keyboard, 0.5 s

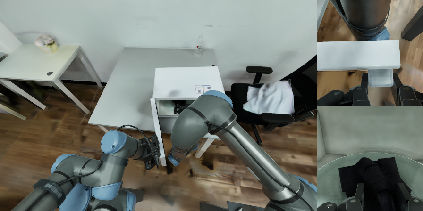R 102 820 555, -8 27 96, 100 0 9, 41. L -68 690 155, 37 93 5, 15 0 -99, 28. Camera 919, -6 83 55, 100 8 0

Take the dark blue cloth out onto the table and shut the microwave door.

R> f5 w1 k1 L> x28
